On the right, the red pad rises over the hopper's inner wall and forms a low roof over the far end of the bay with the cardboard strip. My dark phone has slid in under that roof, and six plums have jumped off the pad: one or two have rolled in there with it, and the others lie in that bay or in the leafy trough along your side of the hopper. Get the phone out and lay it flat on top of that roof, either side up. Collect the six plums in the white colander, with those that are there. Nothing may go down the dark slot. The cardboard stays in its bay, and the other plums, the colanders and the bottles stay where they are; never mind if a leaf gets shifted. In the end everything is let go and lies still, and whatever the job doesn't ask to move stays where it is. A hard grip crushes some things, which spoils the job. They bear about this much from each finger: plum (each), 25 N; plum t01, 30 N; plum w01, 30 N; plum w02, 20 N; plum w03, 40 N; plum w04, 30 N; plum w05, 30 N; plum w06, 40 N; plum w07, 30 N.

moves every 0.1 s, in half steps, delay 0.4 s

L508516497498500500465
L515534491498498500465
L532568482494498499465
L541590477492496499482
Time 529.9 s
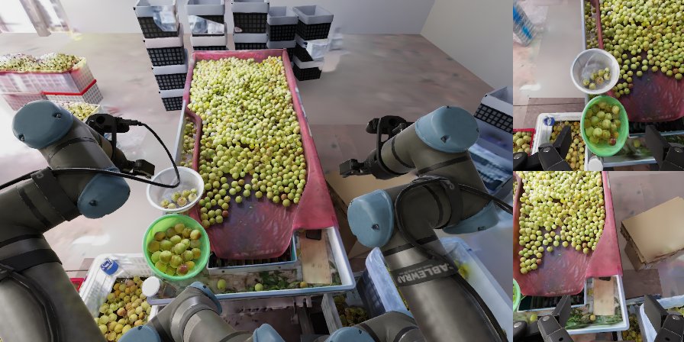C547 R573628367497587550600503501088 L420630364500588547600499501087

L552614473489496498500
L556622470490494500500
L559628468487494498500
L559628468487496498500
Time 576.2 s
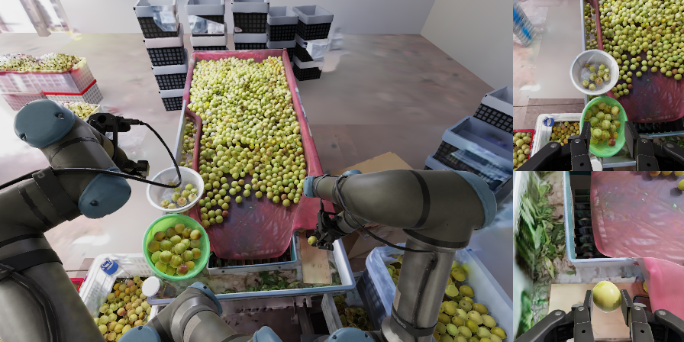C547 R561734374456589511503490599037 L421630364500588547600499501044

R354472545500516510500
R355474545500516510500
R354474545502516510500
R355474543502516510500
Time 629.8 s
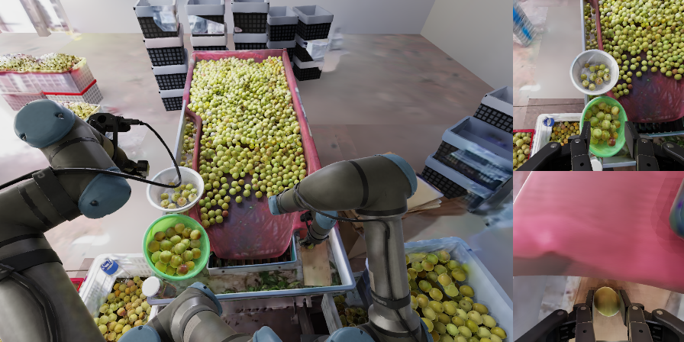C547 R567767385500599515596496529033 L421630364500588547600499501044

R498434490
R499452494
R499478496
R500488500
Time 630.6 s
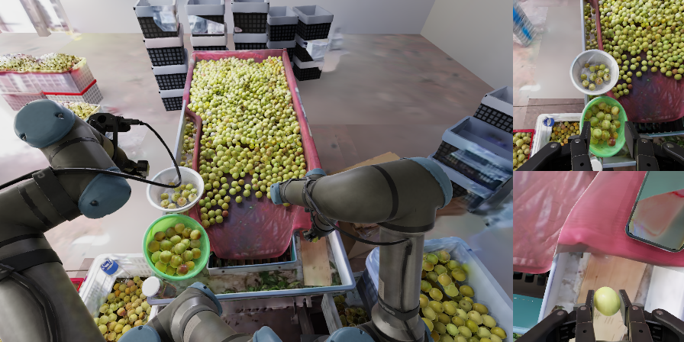C547 R567745381500599515596496528033 L421630364500588547600499501044

R468436501503494504500
R442426508505490505500
R398434523510484509500
R374450534512482510500
R355464543512480512500
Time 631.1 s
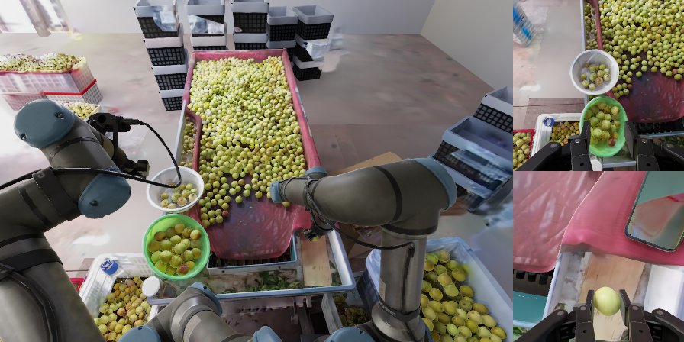C547 R566741381500599515596496529033 L421630364500588547600499501044

R355468543512478512500
R354470545512478512500
R355474543512478512500
R353474543512480512500
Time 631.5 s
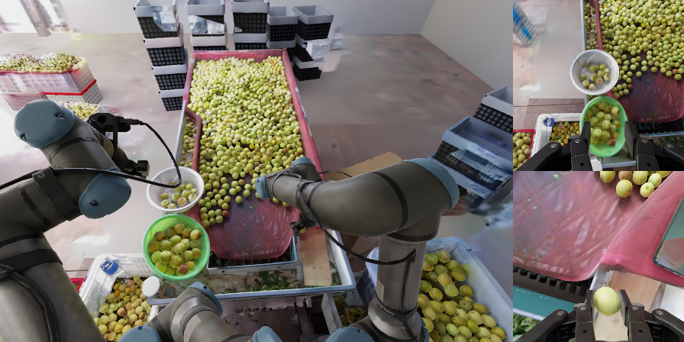C547 R548730385493598520593499538033 L421630364500588547600499501044

R355474541512478512500
R355472543512478512500
R355472543512478512500
R355474541512478512500
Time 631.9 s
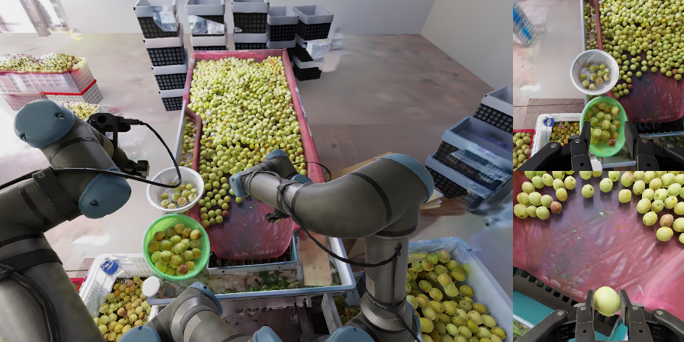C547 R521724393482595526586502550033 L421630364500588547600499501044

R355474541512478510500
R355474541512478510500
R355472541512478510500
R355474541512478512500
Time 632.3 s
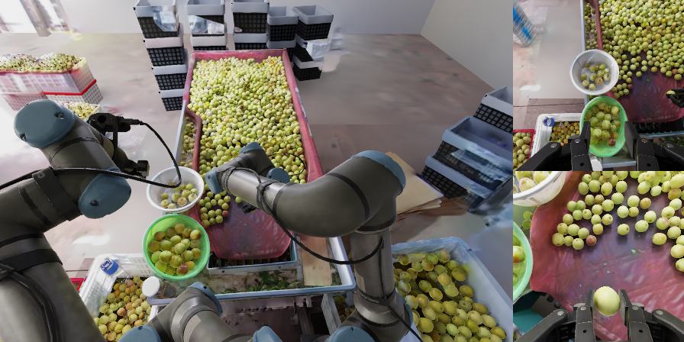C547 R495719401471591530578504562033 L421630364500588547600499501044

R355474541512478512500
R355474541512478512500
R356474539512478510500
R357484543514478510500
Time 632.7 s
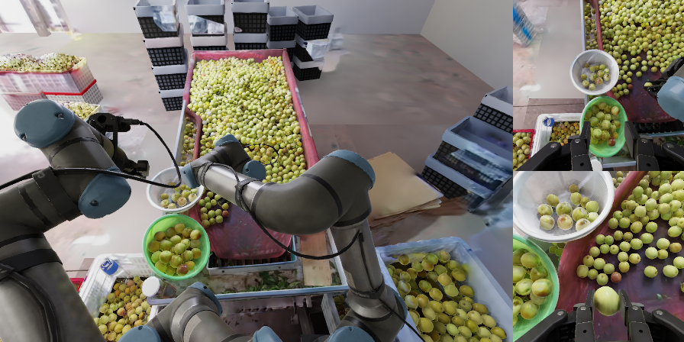C547 R468714409460586533569504573033 L421630364500588547600499501044

R357494545514480508500
R365526553519482503500
R374550558524486496500
R395584562529490489500
